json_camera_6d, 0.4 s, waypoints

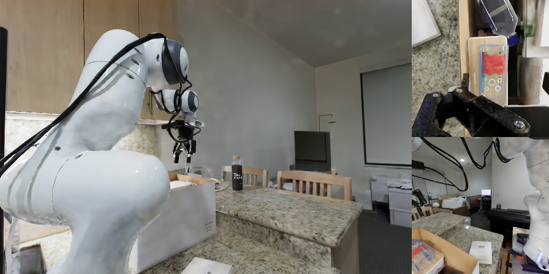R -111 121 910, -10 97 -24, -68 11 73, 88. Camera 455, -3 -100 2
{"arm": {"position": [-0.111, 0.121, 0.910], "rotation": [-0.728, -0.231, -0.645, -0.679, 0.109, 0.726], "gripper": 0.088}}

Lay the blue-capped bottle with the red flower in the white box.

{"arm": {"position": [-0.110, 0.123, 0.911], "rotation": [-0.728, -0.232, -0.645, -0.678, 0.111, 0.726], "gripper": 0.088}}
